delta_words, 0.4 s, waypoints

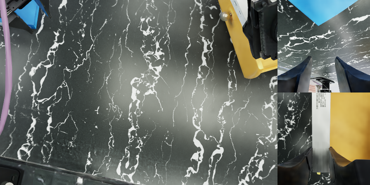R 181 545 181, -25 74 63, 93 1 37, 28. L -199 686 238, 8 99 -12, 72 3 70, 40. Camera 767, 0 99 13, 100 0 0

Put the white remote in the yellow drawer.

R right 51 up 7 away 14 tipaway 2 cw 4 close 28 L right 0 open 1
